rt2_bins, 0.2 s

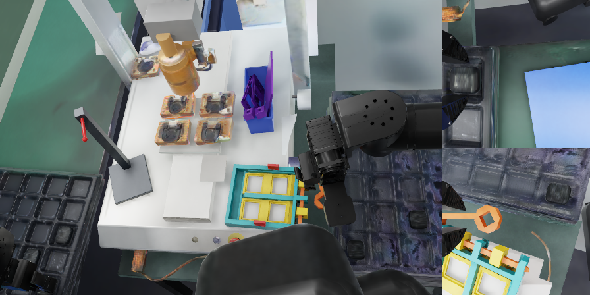R 362 -165 70, 16 -5 -99, 11 99 -3, 21. L 338 490 42, 0 0 -100, 41 91 0, 41. Camera -1 -9 967, 50 3 -86, -25 -95 -18

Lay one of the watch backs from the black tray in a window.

0 128 128 128 128 128 128 195 128 128 126 128 128 128 146
